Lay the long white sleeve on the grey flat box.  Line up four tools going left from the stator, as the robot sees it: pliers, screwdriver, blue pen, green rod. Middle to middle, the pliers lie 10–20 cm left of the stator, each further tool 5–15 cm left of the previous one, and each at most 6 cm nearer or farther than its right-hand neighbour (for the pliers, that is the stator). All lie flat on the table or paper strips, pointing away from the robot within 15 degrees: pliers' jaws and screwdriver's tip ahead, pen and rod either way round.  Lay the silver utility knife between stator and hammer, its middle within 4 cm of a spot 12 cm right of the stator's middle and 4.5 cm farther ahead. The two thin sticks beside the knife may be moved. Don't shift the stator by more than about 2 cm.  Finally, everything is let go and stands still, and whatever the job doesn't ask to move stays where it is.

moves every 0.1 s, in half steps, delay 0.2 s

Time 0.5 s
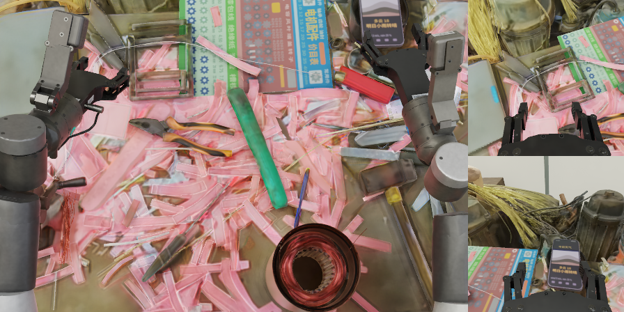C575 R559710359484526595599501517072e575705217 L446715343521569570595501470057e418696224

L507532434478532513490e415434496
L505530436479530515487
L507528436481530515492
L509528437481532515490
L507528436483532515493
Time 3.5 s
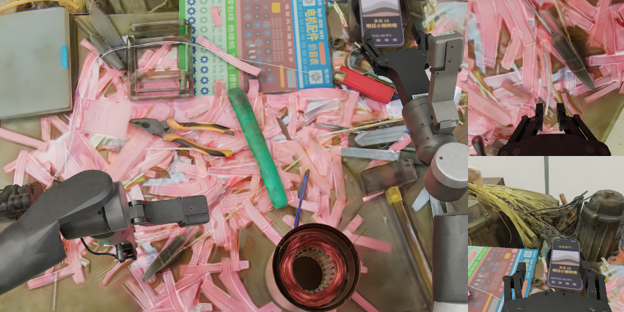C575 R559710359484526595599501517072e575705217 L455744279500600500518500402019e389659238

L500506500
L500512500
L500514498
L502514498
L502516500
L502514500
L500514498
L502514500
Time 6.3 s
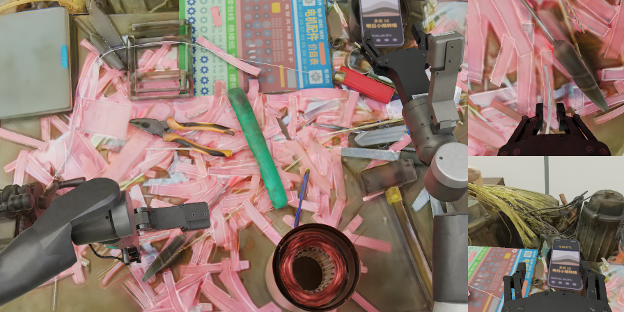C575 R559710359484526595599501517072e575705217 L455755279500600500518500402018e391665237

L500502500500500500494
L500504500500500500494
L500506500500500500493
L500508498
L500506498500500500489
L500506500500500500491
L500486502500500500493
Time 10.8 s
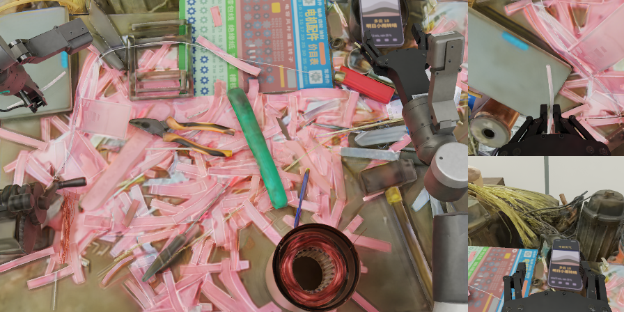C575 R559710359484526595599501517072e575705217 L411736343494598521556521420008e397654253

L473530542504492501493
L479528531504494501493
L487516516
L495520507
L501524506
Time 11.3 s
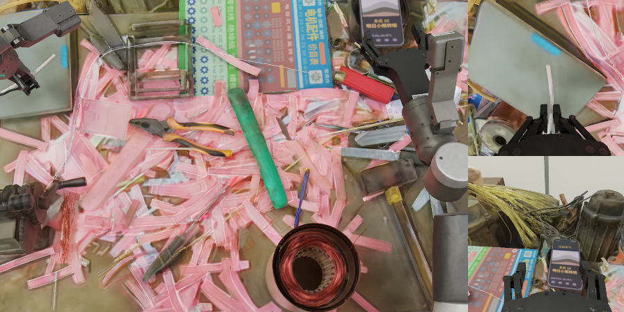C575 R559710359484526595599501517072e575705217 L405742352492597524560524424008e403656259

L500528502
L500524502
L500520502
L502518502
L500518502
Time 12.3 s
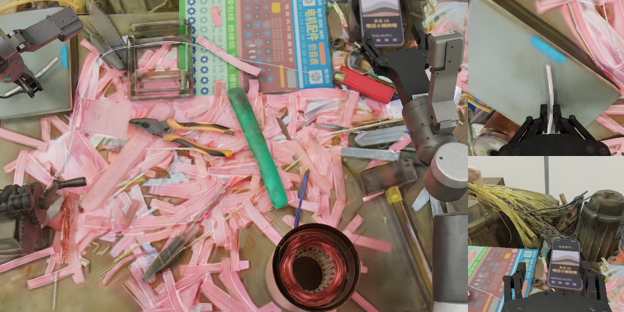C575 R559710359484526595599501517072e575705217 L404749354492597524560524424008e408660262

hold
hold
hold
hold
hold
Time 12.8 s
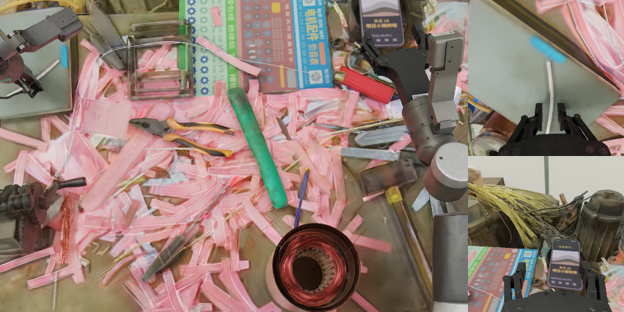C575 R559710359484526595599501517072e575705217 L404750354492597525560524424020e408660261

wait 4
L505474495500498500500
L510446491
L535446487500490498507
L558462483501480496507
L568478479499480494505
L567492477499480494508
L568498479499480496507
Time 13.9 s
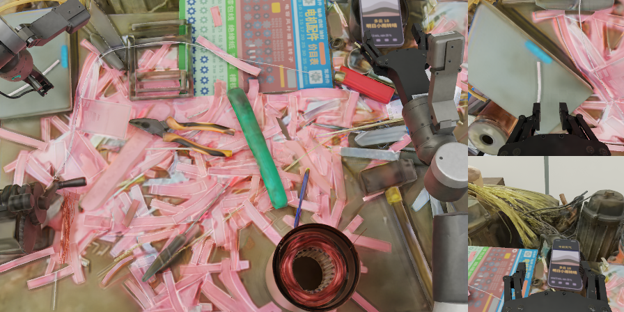C575 R559710359484526595599501517072e575705217 L412741350492597523568522431026e404658259

L575504476499480494505
L551502486501488496500
L545502485498486498507e495454519
L550498482500480498507
L562496478500476500500e504448527
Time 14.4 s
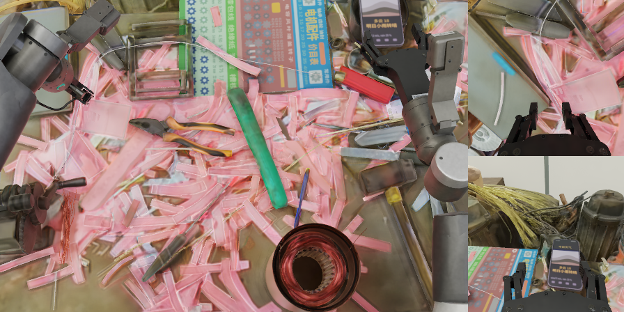C575 R559710359484526595599501517072e575705217 L428741345494598521580518443034e405661258

L544498479500482502500e505460521
L555500477498480500505e510492512
L563498476500478498505
L573502476501478496500
L548504482499488496500
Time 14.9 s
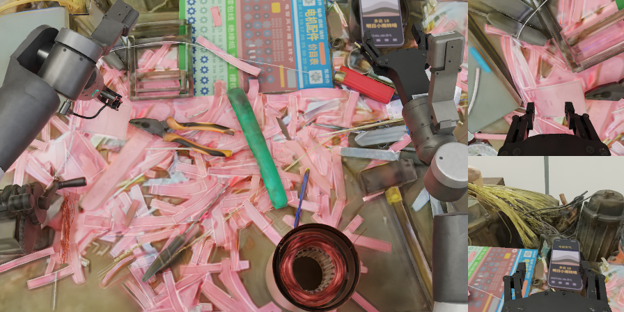C575 R559710359484526595599501517072e575705217 L440741341492598521589516458042e406654262

L549502486501490496500e510488514
L556500483503482496500e511482518
L566498481502480498500
L542500489502488498500
L545502487502490498506
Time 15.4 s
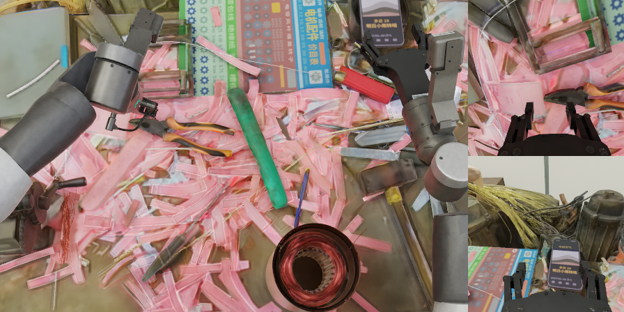C575 R559710359484526595599501517072e575705217 L455741336493598520596512474044e410658264

L556504481501482496506e520502513
L577504474501480494500e530504517
L543500487502488498500
L545498487502488498500
L554502481502482498500
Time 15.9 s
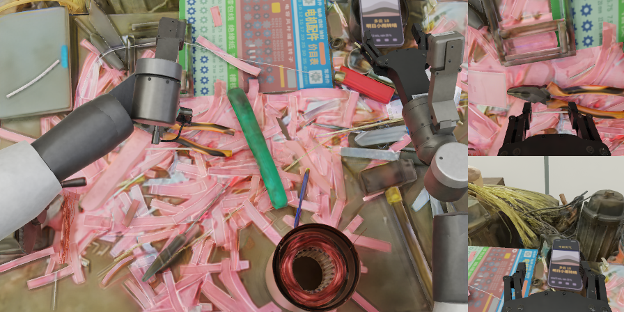C575 R559710359484526595599501517072e575705217 L469742332494598520599509488049e415659267

L577502474503482494500
L547502484501488496500
L547502484501488496500
L558502483503480496500e535506512
L575504474503480494500e546510514
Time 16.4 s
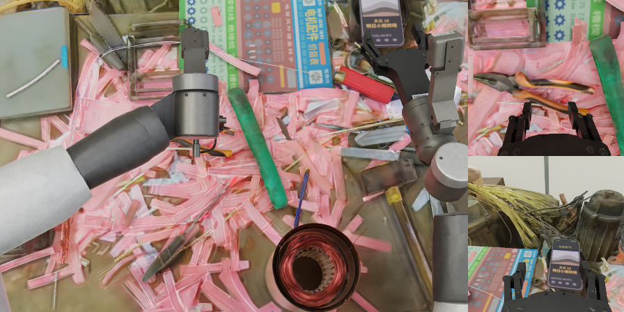C575 R559710359484526595599501517072e575705217 L481742328493597521600507503049e421662269

L543502485502490498500
L543502485502488498500
L551502484504482499500
L562502480503484496500
L545500487502488500500
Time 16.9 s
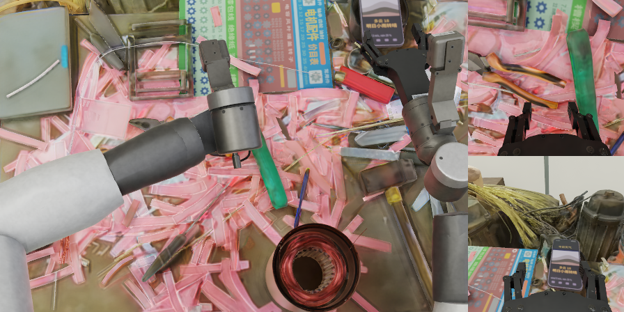C575 R559710359484526595599501517072e575705217 L495742324493597522598503519049e429664271

L534500493504490501500
L527498494504492501500
L521500495502494500500
L516498499502494500500
L512500498
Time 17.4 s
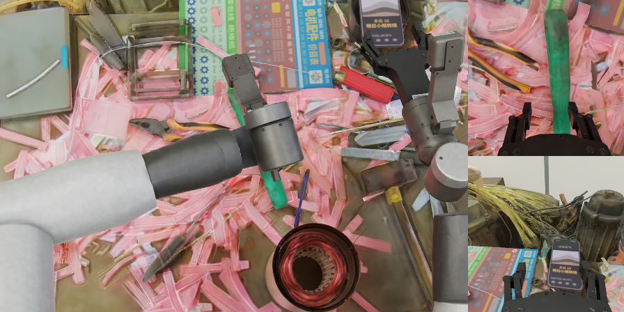C575 R559710359484526595599501517072e575705217 L505743320492597523595501530049e438663274

L512498498502496500500
L512498498
L512498500502496500500
L510500502
L504500503
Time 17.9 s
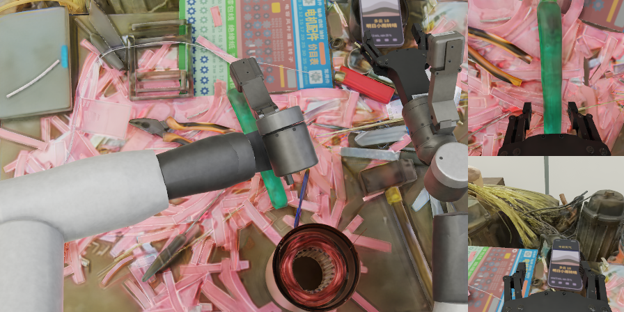C575 R559710359484526595599501517072e575705217 L509743319492597523594500534049e441662275

hold
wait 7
L502518502
L501534504502498500500
L500544500
L500542498e509538483
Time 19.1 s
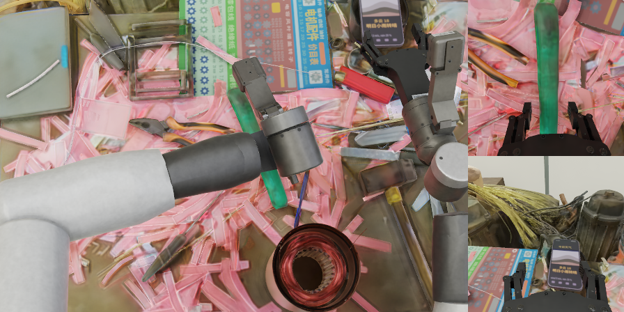C575 R559710359484526595599501517072e575705217 L510744320491596525594500535049e443663275

L498534500e505538483
L501528492
L501518496
L502512498
L502508498498500500460
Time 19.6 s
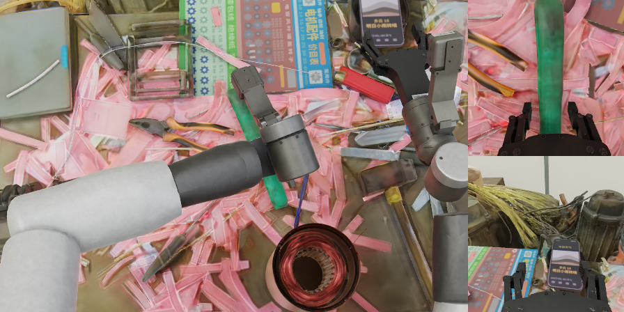C575 R559710359484526595599501517072e575705217 L509752320490596525593500536049e445668272

L503506496498500500460
L501504496498500500463e499512492
L503504496500502500467e499512494
L501490494498500498467
L499474492498500498467
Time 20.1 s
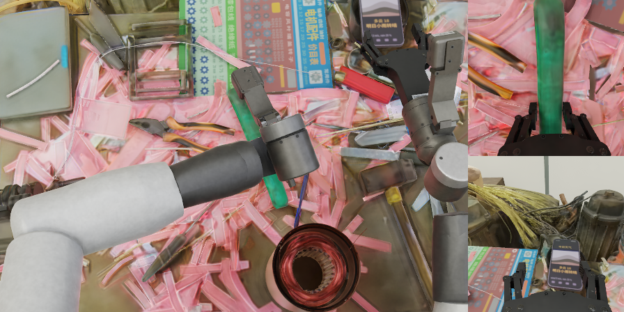C575 R559710359484526595599501517072e575705217 L509753321490596525593500536035e445669272

L495450491
L493432493
L494452499
L495480507
L499498504
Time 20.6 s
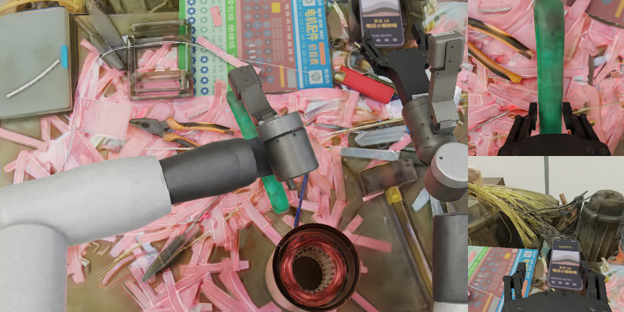C575 R559710359484526595599501517072e575705217 L509745317491597523593500536035e441664274

L500498502
L502496502
L502496502
hold
hold
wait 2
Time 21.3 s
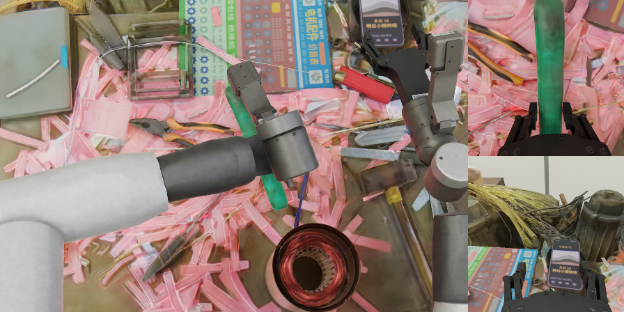C575 R559710359484526595599501517072e575705217 L508743318491597524593500536035e439662275

hold
L476500488500506502490
L451500476500510502490
L432502470500510500490
L432500470500512500490
L434500469500512500490
L434500469502512500490e428498468
L432498468500512500490e427496464
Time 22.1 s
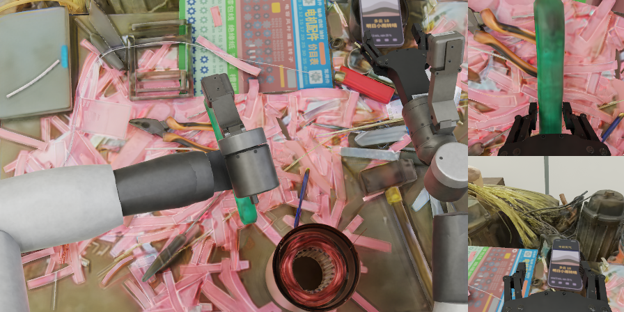C575 R559710359484526595599501517072e575705217 L496743312493597525596500528035e426661271

L435502465498510500490
L437500467500510500490
L433502466500512500490
L433502466498512500490
L432500468500510500490
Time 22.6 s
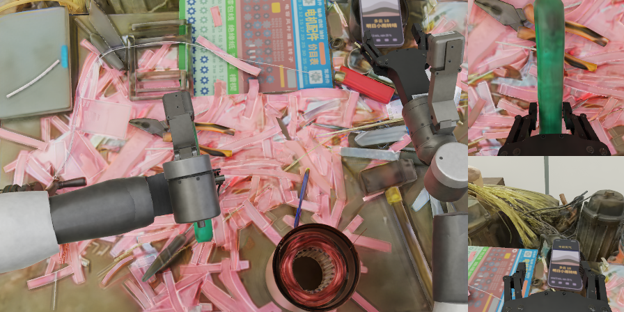C575 R559710359484526595599501517072e575705217 L479743304495596526598500518035e409658262

L432500468500510500490
L433500466500512500490
L432500468500512502490
L433498466500510502490
L435500467500510500490
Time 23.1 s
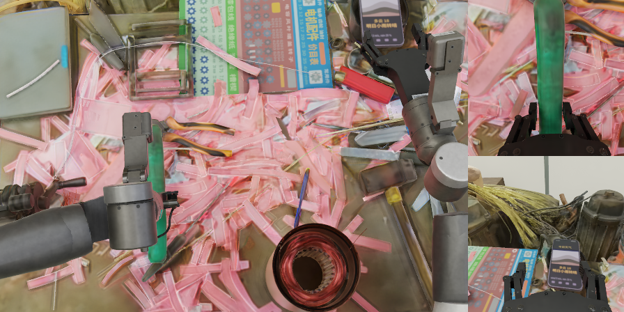C575 R559710359484526595599501517072e575705217 L463743296498596526600500507035e394653249

L436508469498510500490
L439514474498508500490
L449516477500506500490
L461514479498506500490
L478522484
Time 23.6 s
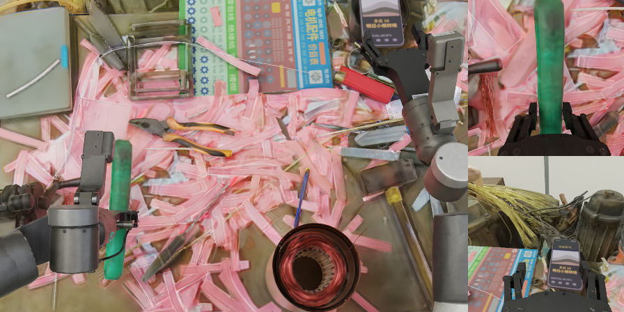C575 R559710359484526595599501517072e575705217 L447744290501596527600500497035e384647236

L490526496
L494526499
L498522498
L498518498
L498518498
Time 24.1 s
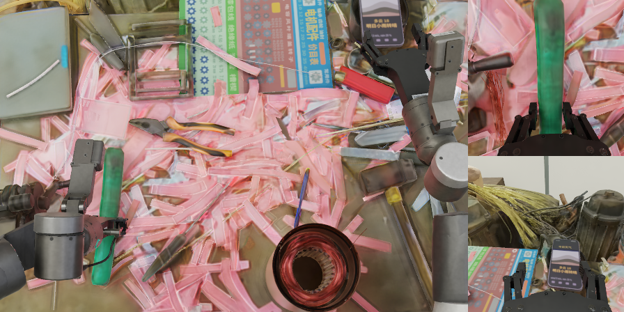C575 R559710359484526595599501517072e575705217 L443749288501597526600500495035e383646232

L496518499
L496518499
L498512498
L500506498500500500514
L500504498500500500514
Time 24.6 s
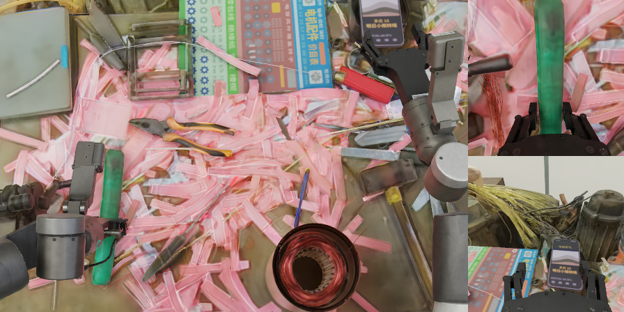C575 R559710359484526595599501517072e575705217 L443752288501597526600500495035e383647233

L500504498500500500512
L500504498
L501504496
L499502496
hold
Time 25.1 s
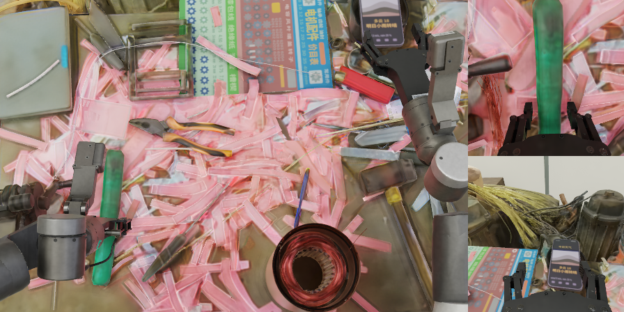C575 R559710359484526595599501517072e575705217 L443753289501596526600500494047e383647233

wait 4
L505470495498502500500
L510440489498506500500
L532438493496520501493
L550456490489532502493
L562476490488538502491
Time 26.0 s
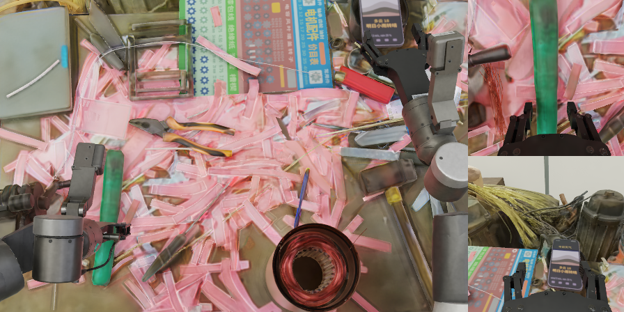C575 R559710359484526595599501517072e575705217 L444747285502597523600500491046e383646232

L560486492489538502494
L559492489489538504494
L554494491489536506500
L535496498495522503500
L528498501497518504500e520516526
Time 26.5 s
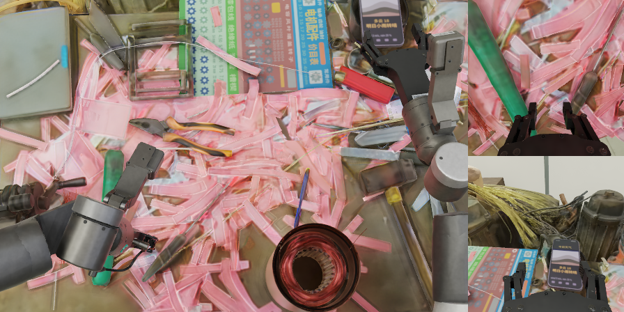C575 R559710359484526595599501517072e575705217 L459743280505599509591499460035e387647242

L527498494495520505500e523516530
L534498493493520503500
L525498498495516503500
L518496501497512504500
L514498500497510504500
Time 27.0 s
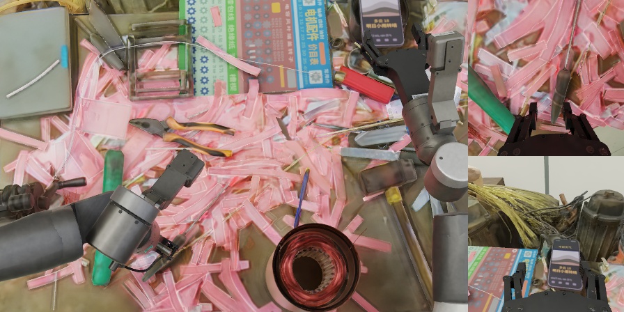C575 R559710359484526595599501517072e575705217 L467742278503600503583499444034e393649251

L514498502499510504500
L512498502500510502500
L514498500498510502500e516484525
L512498500497508504500e518480525
L505496505
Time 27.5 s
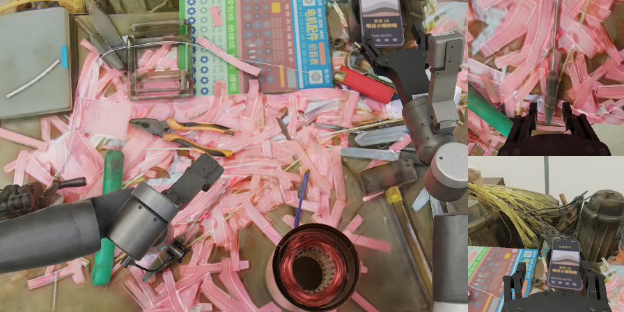C575 R559710359484526595599501517072e575705217 L470742277501600500578499437034e397650255

L501498506
L499498506
L499498506
L499498506
L499498506
L499498504
hold
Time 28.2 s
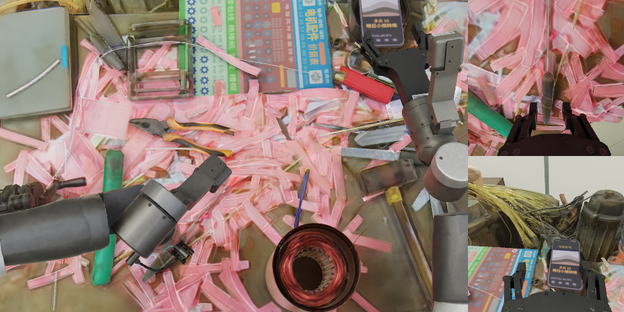C575 R559710359484526595599501517072e575705217 L472742277500600499576500435034e399648258

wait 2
L498518500500502498500
L498536500
L497544491
L499542492
L501534492
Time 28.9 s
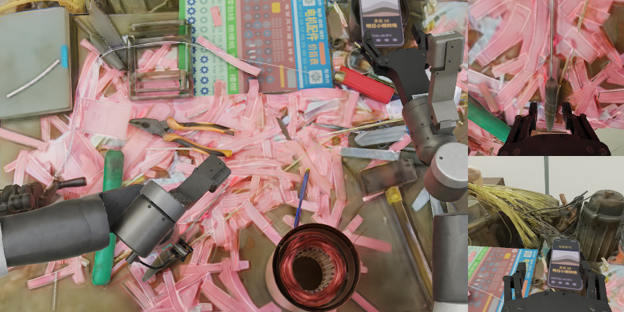C575 R559710359484526595599501517072e575705217 L471746278500600501575500434034e399650258

L501528492
L501518494
L501514494e505496507
L501510496500502500492e505494507
L498506500502502500492
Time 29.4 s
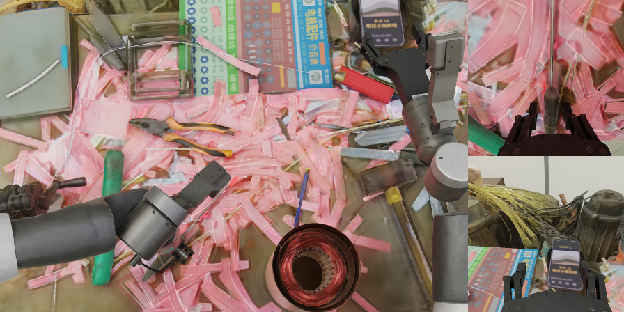C575 R559710359484526595599501517072e575705217 L471753277500600500576500434034e401653258

L500502500500500500489
L500502498500500500493
L500502498500500500476
L500502498500500500479
L500502498498500500481
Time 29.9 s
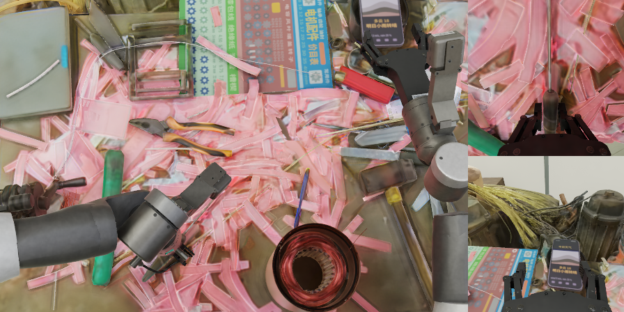C575 R559710359484526595599501517072e575705217 L471754277500600501575500434021e401652259

L500502498498500500481
L500500498500500500481
L503488496
L503476494
L505458495
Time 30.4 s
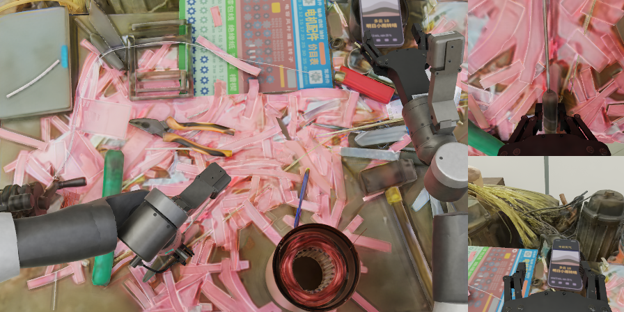C575 R559710359484526595599501517072e575705217 L471753277500600500575500434020e401652259

L505446495
L506464501
L503486507
L499496504
L499496504
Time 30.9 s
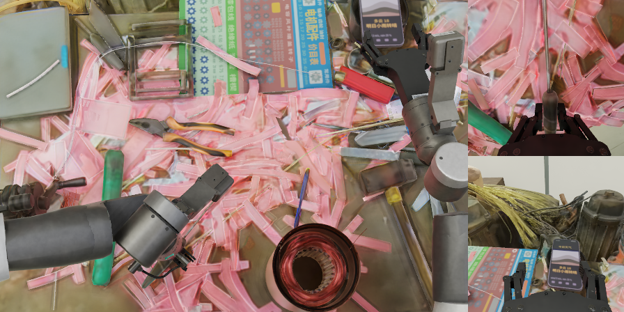C575 R559710359484526595599501517072e575705217 L472746274500600500575500434020e400649259

L499496504
L499498504
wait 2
L503500496500490500490
L504500490500482500490
L509500485500474500490
L510500479498468500490
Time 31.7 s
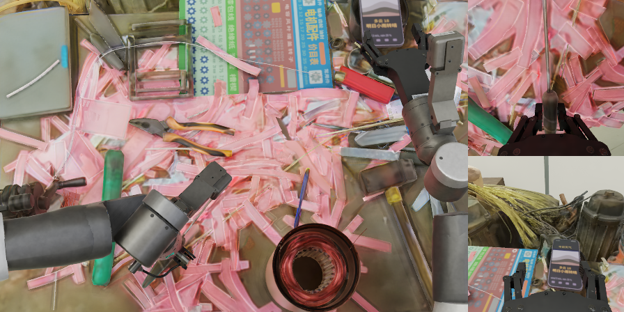C575 R559710359484526595599501517072e575705217 L472745275500600501578500438020e400649259

L510500477498468500490
L510502477500468498490
L510502477500466498490
L508502475498466500490e504502503
L510508475498466500490e507506505
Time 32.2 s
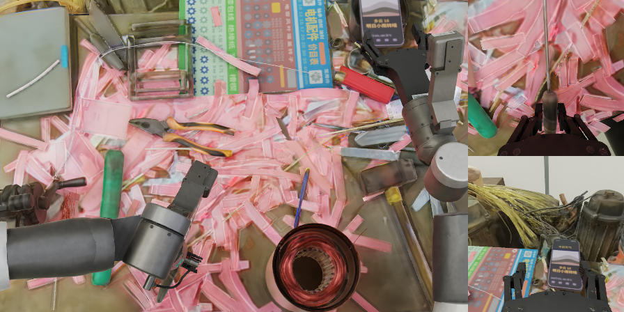C575 R559710359484526595599501517072e575705217 L474745271500600501593500462020e400651258

L508514477498468500490
L505522483498480500490
L504524488498492500490
L501524494
L499522494498496502490
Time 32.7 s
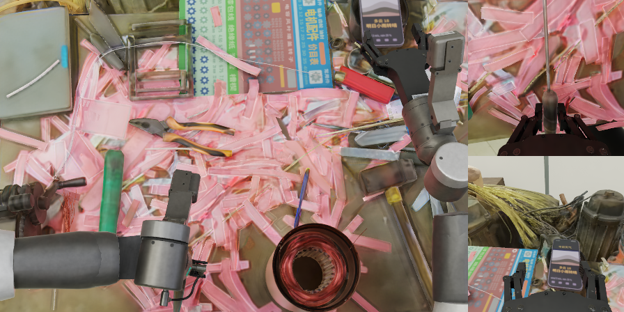C575 R559710359484526595599501517072e575705217 L476747267501600501599499486020e401653258

L499520494
L501518494500496500490
L501518494
L501516492
L501512494498498500514
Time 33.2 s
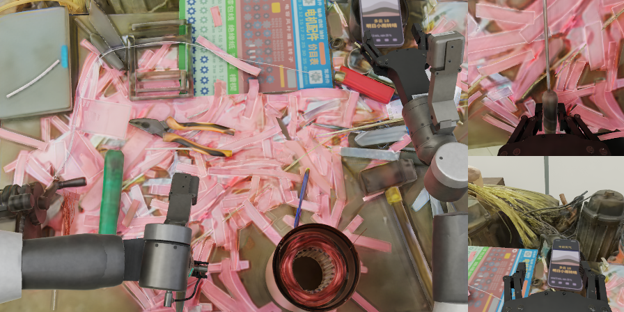C575 R559710359484526595599501517072e575705217 L476752267500600501599500489020e402655258

L501506496498498500514
L499504496500500500512
L501504496
L501504494
L499502494
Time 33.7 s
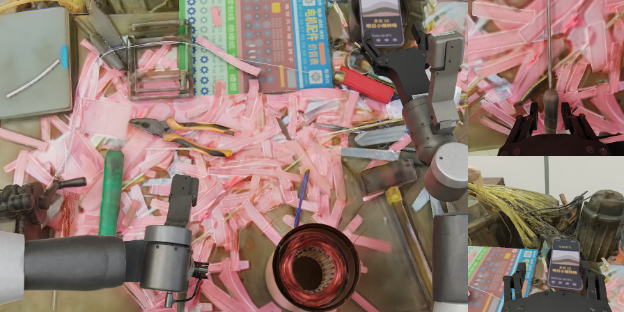C575 R559710359484526595599501517072e575705217 L476753267500600501599500489032e402656258

L501502496
hold
hold
hold
hold
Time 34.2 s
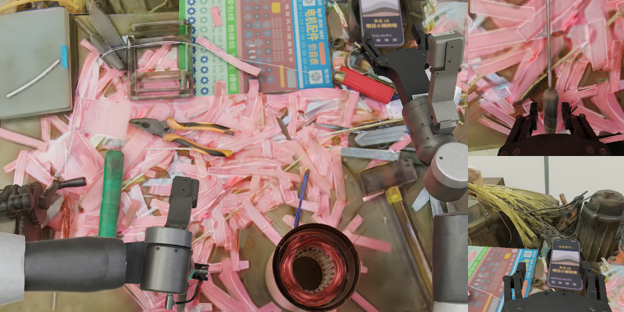C575 R559710359484526595599501517072e575705217 L476753266500600501599500489032e402656258

L499474504
L501446506
L510444538
L518460564502504500500
L519470570
L520482572502502500492
L523496569500502498492
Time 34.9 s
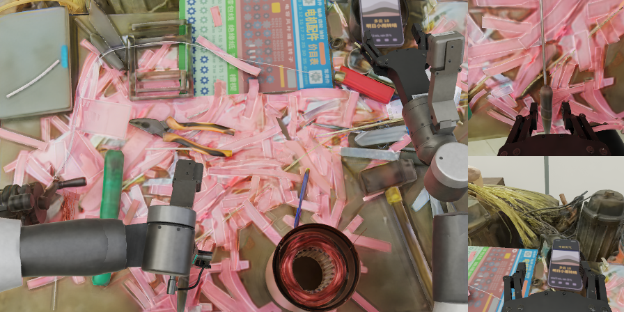C575 R559710359484526595599501517072e575705217 L478744272500600499599500488032e403653260

L523502569500502498495
L529502568500502500495
L538502563500502500495
L543500558500504498500
L551500549
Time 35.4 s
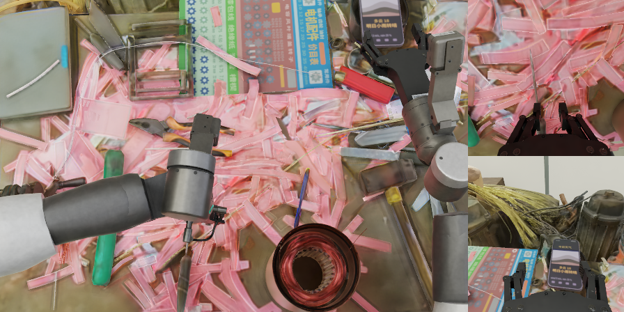C575 R559710359484526595599501517072e575705217 L484743289500600500599500485023e410662262

L560500542500504500500
L565498537
L566496529500504502500
L570496520
L571496514498504502500
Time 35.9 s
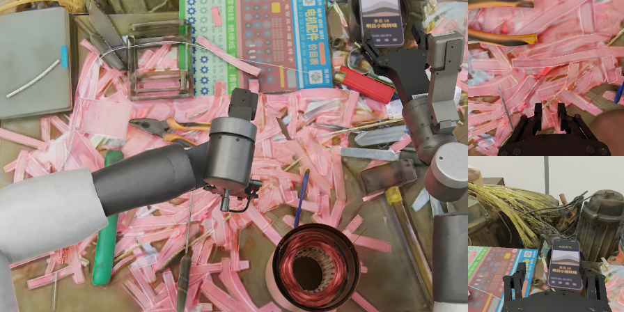C575 R559710359484526595599501517072e575705217 L499744299501600500598499482021e425665269

L569498510
L566496505497504504500
L556496503
L544496503
L532496501
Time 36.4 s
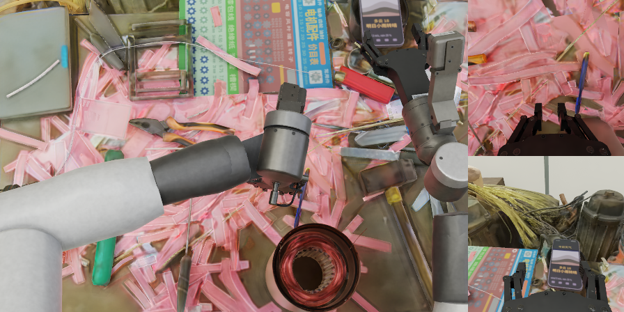C575 R559710359484526595599501517072e575705217 L516744301502600501598498478021e440666273

L526496500497500504500
L520496501
L518496501
L514496500497502504500
L512496500
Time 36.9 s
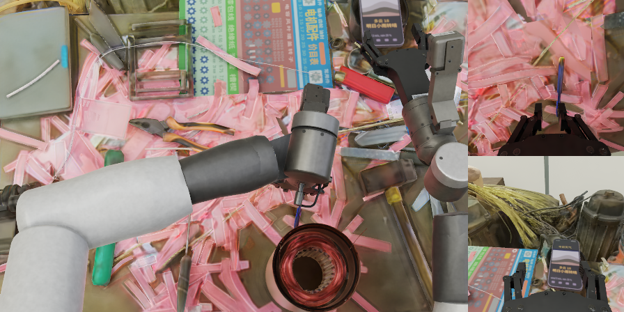C575 R559710359484526595599501517072e575705217 L524744301502600501597498477021e448666274

L512496502
L514496502
L508496501
L502496502
hold
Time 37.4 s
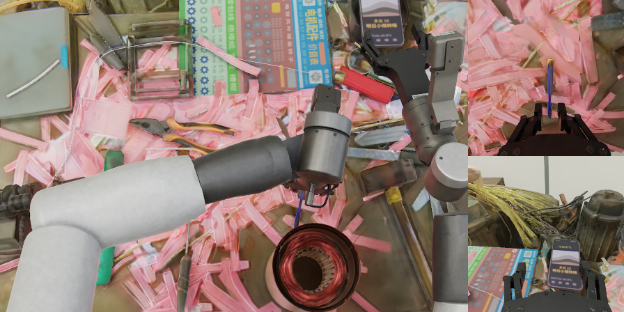C575 R559710359484526595599501517072e575705217 L528744301502600500597498477021e451666274

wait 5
L500506500500500500500
L502512500
L502512500
L503514496
L503516496
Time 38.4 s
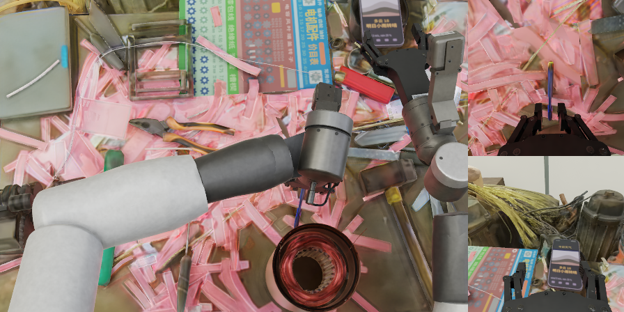C575 R559710359484526595599501517072e575705217 L528745302502600501597499476021e452666274

L501516496
L501516496
L500516498
L503514496
L501516496
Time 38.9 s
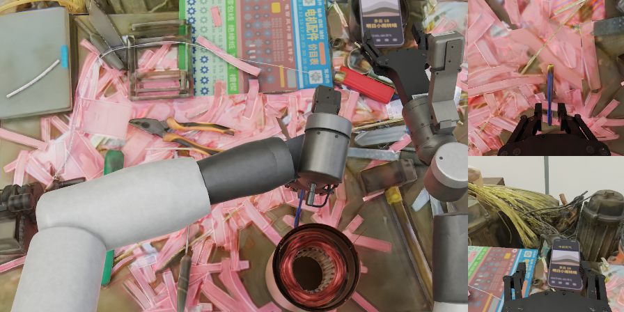C575 R559710359484526595599501517072e575705217 L528748302502600501597499476021e453667273

L503518496500500502500
L501516496
L501514496
L500514498e502516490
L501514496e504518490
